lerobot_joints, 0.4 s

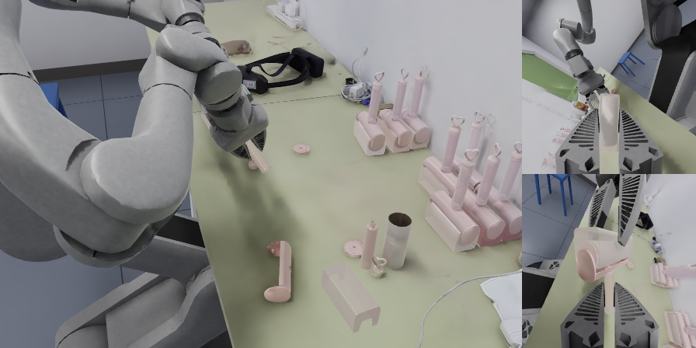R joints -52 -59 -59 -145 -2 -55 39, 421 15 122, 36 51 -78, 89 7 45, 21. L joints 78 60 23 -87 -12 -61 -55, 379 89 187, 4 -94 -35, -59 26 -76, 46. Camera 161 -839 677, 26 78 -57, 95 -31 0
{"right_j1.pos": -52.2, "right_j2.pos": -58.5, "right_j3.pos": -59.3, "right_j4.pos": -145.1, "right_j5.pos": -1.6, "right_j6.pos": -55.2, "right_j7.pos": 38.8, "right_grip.pos": 17, "left_j1.pos": 78.5, "left_j2.pos": 60.3, "left_j3.pos": 23.4, "left_j4.pos": -87.1, "left_j5.pos": -11.6, "left_j6.pos": -61.4, "left_j7.pos": -55.1, "left_grip.pos": 39}

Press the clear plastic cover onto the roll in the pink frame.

{"right_j1.pos": -52.2, "right_j2.pos": -58.5, "right_j3.pos": -59.3, "right_j4.pos": -145.1, "right_j5.pos": -1.6, "right_j6.pos": -55.2, "right_j7.pos": 38.8, "right_grip.pos": 2, "left_j1.pos": 79.2, "left_j2.pos": 61.9, "left_j3.pos": 22.9, "left_j4.pos": -87.3, "left_j5.pos": -12.8, "left_j6.pos": -62.1, "left_j7.pos": -55.2, "left_grip.pos": 26}
